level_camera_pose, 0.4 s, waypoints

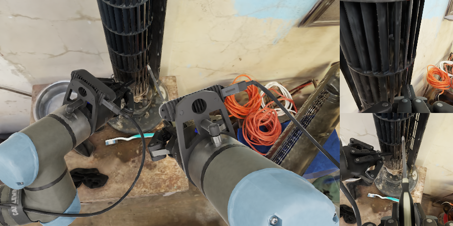R 42 477 142, -22 82 53, 92 0 38, 23. L -53 582 270, 52 50 69, 80 0 -60, 0. Camera 869, 7 94 33, 100 -7 0
R511619286478582553592500538023 L487645317552550569580500440000

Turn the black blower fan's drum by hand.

R511619286478582553592500538000 L488646317548550572583500445000
